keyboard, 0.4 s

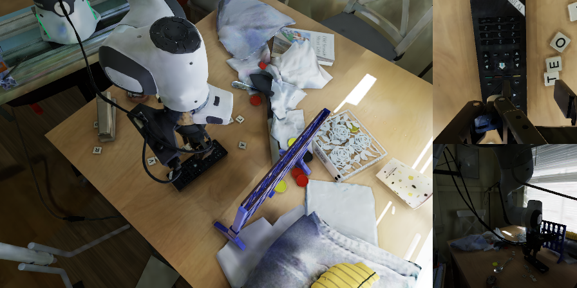R -47 618 311, 1 100 -1, -61 2 79, 49. Camera 676, 2 89 46, 100 -2 0

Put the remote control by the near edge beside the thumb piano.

> d4 f3 s12 q1 z33
